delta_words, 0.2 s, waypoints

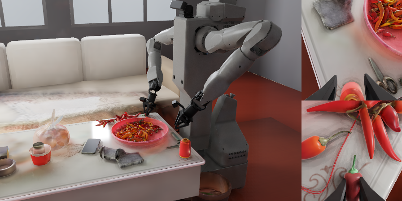R -33 866 2090, -32 87 -37, -76 -1 65, 16. L 139 703 1533, -63 77 6, 9 -1 100, 37. Camera 886, 0 34 94, 100 0 0

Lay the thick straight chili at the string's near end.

R left 1 tipaway 0 open 17 L right 0 open 1
